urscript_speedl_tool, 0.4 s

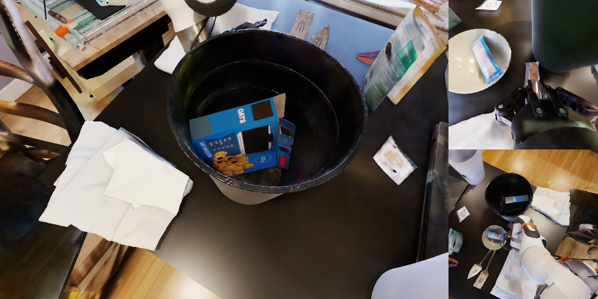R 31 510 369, 42 80 -43, -70 -2 -71, 22. Camera 537, 1 89 45, 100 -2 0

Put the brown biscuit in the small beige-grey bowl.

speedl(in_tool([-0.004, 0.005, -0.077, 0.21, 0.05, -0.37]), a=5)
rq_move(193)
